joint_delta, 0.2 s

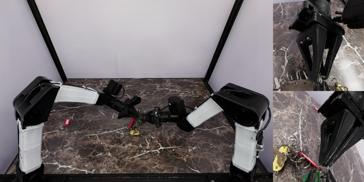R joints 42 111 41 50 -39 -54, 284 -34 80, 18 95 -27, 77 3 64, 19. L joints -40 116 75 -11 48 42, 286 -4 93, -16 -84 -51, -98 18 2, 2. Camera -171 2 656, 76 0 -65, -1 -100 0

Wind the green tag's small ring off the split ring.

R500502500493494506498 L500500500500500500498
